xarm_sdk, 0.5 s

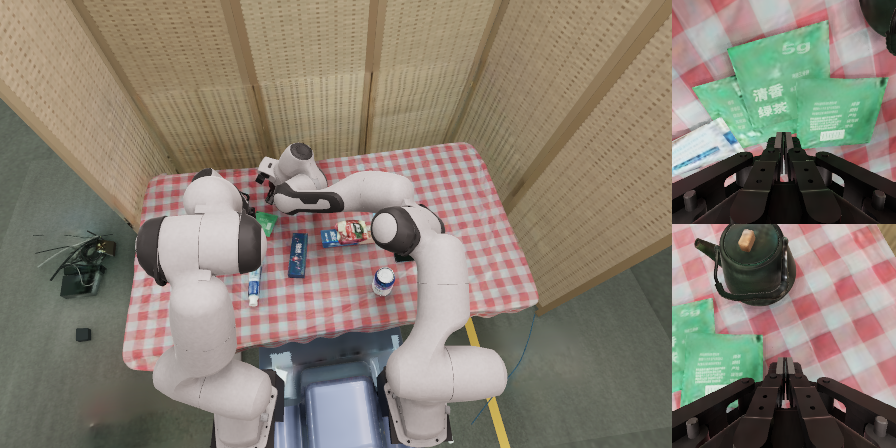R 655 207 63, 9 43 -90, 95 -31 -5, 1. L 519 257 56, -3 -27 -96, 95 -32 5, 1. Camera -96 -2 1202, 49 -3 -87, -4 -100 1
right.set_servo_cartesian([654.8, 207.0, 63.4, -176.7, -25.7, 70.8])
right.set_gripper_position(13)
left.set_servo_cartesian([518.9, 256.9, 56.2, 176.8, 15.2, 70.8])
left.set_gripper_position(15)

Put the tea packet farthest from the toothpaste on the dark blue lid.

right.set_servo_cartesian([652.8, 205.1, 61.6, -176.8, -25.5, 70.7])
right.set_gripper_position(4)
left.set_servo_cartesian([518.9, 257.0, 56.2, 176.9, 15.1, 70.7])
left.set_gripper_position(1)
